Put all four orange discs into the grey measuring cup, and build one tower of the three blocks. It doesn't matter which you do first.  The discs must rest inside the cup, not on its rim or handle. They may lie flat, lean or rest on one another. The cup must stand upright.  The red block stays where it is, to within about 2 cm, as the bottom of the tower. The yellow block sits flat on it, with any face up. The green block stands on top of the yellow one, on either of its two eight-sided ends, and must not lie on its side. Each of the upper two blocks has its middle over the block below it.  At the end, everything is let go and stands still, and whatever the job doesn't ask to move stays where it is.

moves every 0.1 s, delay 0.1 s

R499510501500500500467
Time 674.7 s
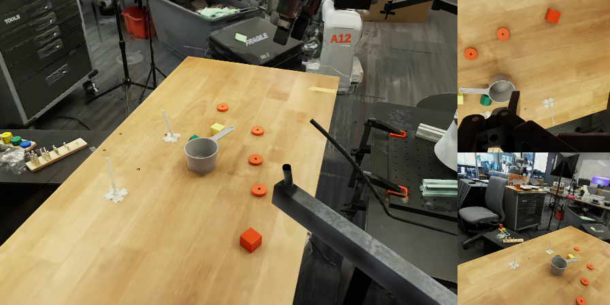C539 R525567399472595486456474414088e658477404

R498520502500500500467
R496543505501500498470
R493561507502500496480
R491578509504500493489
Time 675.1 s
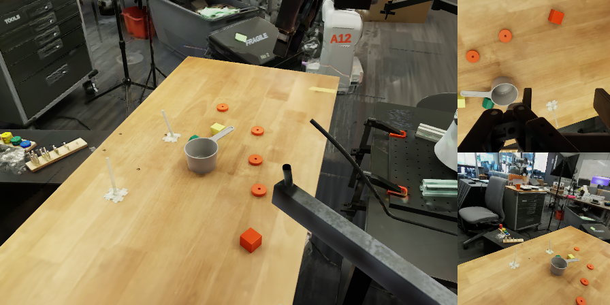C539 R525576400473596487455476414057e653475404

R489588511505500491500
R487593513506500489500
R486594514506501488500
R484594513505501488500
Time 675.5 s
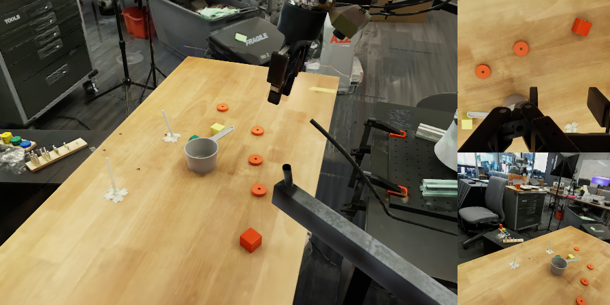C539 R524602403484598493453486413055e632474408

R481592511505502488500
R479590509504502489500
R478588508503502490500
R480579507502502493500
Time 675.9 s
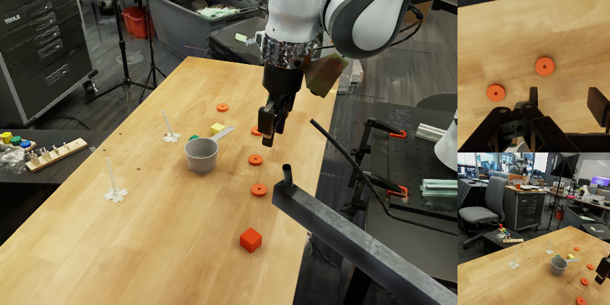C539 R523627406496600499452497412055e607480414

R481571507501502495500
R484554504501502498500
R486539502
R488521501
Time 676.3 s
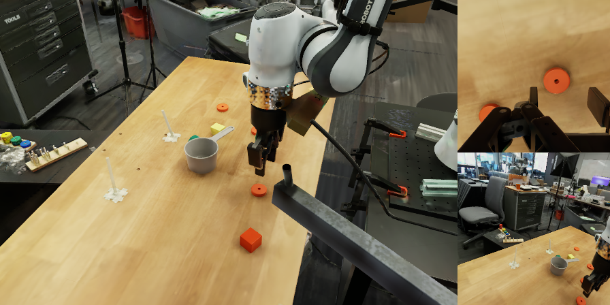C539 R521646408501600499451499413055e589489419

R490509501
R491501501
R493498502
R494498502
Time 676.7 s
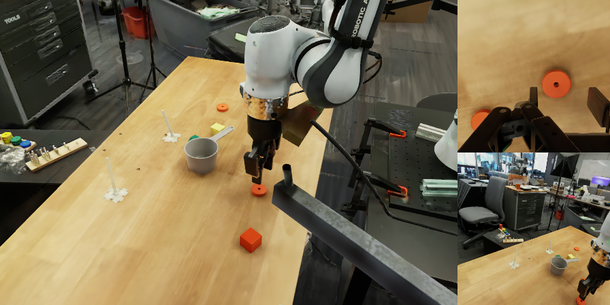C539 R519649408501600498451499413055e585492419

R495499503
R496499502
R497499501
hold
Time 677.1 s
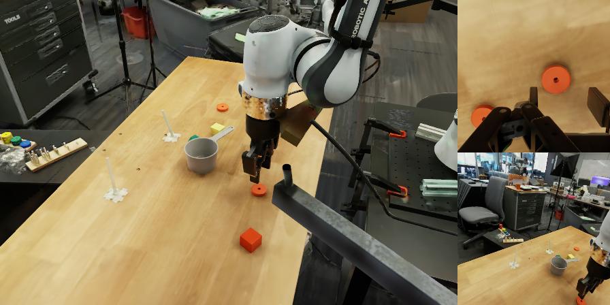C539 R518649408500600500450500413055e585492419

hold
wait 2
R501510500
R501520499
R502531499
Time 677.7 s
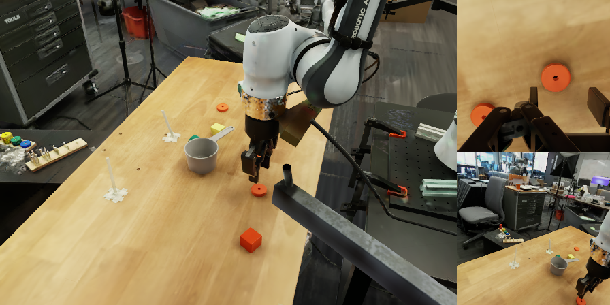C539 R518649409500600500450500413055e584493418

R502539498
R500537498
R498531498
R496520499
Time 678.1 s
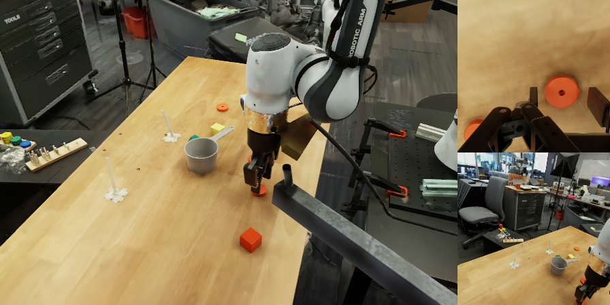C539 R519659408500600500450500413055e579498418

R496511500
R497504500
R498501500
hold
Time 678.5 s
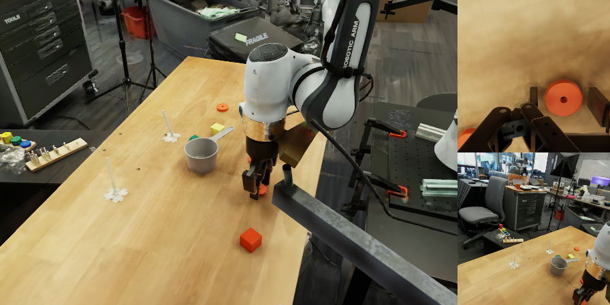C539 R518662408500600500450500413055e576500417

hold
hold
hold
R500501499500500500460
R500501500500500500460
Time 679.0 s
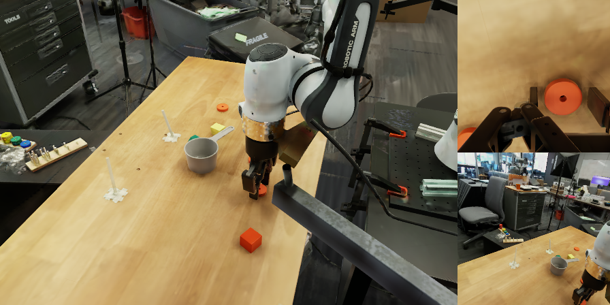C539 R518662408500600500450500413053e576500417

R500501500500500500460
R500500500500500500460
R500500500500500500464
R500500500500500500464
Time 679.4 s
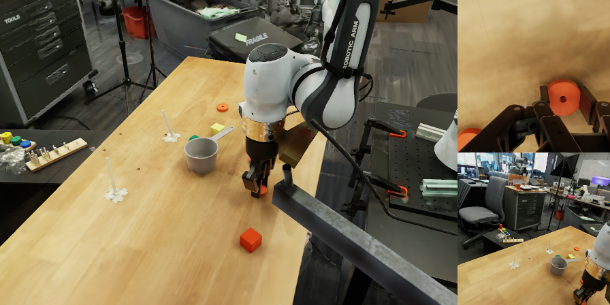C539 R518662408500600500450500413036e576500417

R500491500500500500464
R500482500
R496461503
R494441505
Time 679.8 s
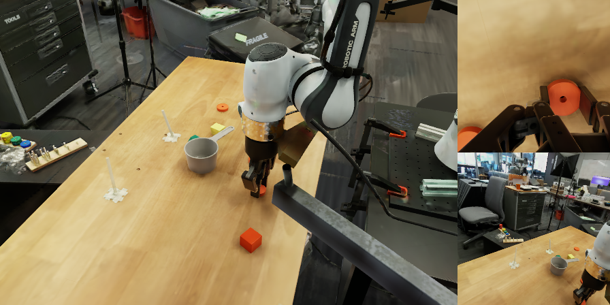C539 R517660408499600500450499413036e578498418

R484429515
R475425524
R461440537499499497490
R450457544499498497490
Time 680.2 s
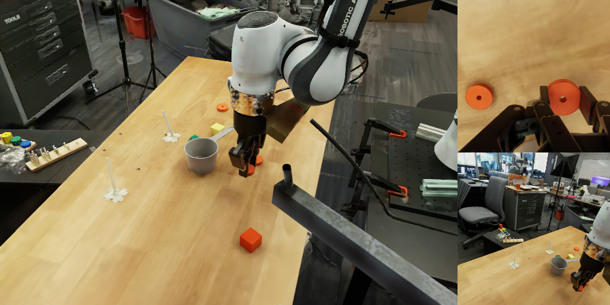C539 R507642414497600501449500414036e584493420

R445479544498498497490
R442496542497498496490
R448511533497498496490
R453520527496497496490
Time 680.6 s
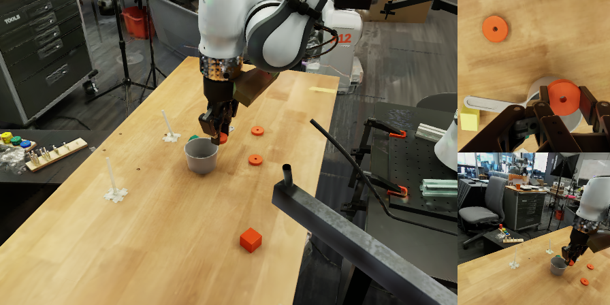C539 R491635428497600503448501414036e582495424

R467524517496497496490
R479524509496498497490
R489516503496498497490
R496507500497498497490
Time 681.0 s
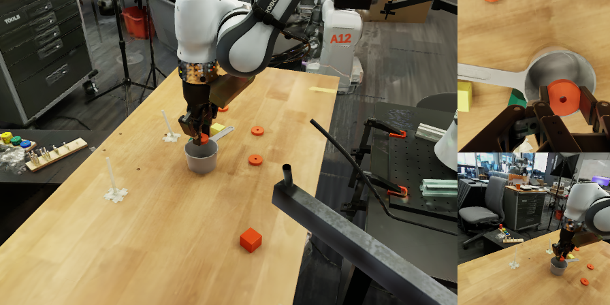C539 R483643433498600502449501414036e575503427

R499500499497498498490
R501496499497498498490
R502495499497498498490
R503496499497498497490
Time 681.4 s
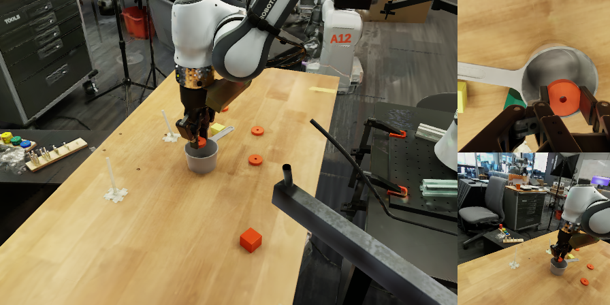C539 R481644433498600502449501414036e574505428

R503496499498498498490
R503497499
R502498498
R503498498
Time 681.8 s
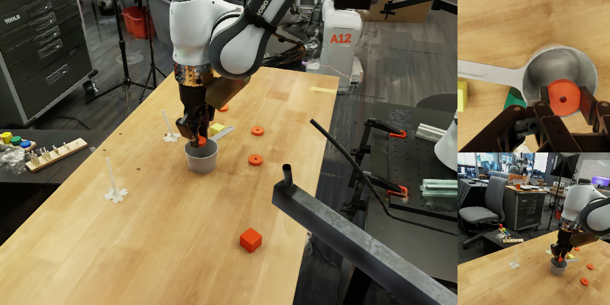C539 R482643433500600501450500413036e574505428

R502498498
R502498499
R501498499
R502498500
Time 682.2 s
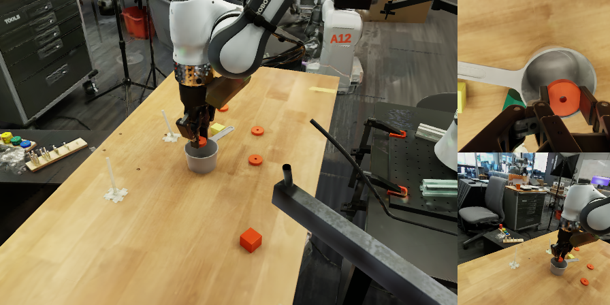C539 R482643433500600500451500413036e574505428

R502498500
R502499500
R502499500
R502499500
R502499500
R502500500
R502500500
R502500500
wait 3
